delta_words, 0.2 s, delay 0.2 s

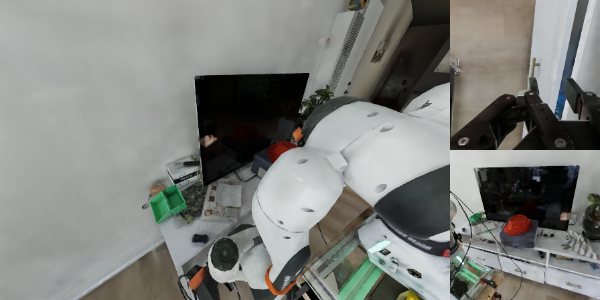R 7 742 224, -2 98 19, -66 -16 74, 35. Camera 1157, 2 53 85, 100 -4 0

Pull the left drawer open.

R left 29 down 61 away 21 tipaway 3 cw 2 tipleft 4 close 1
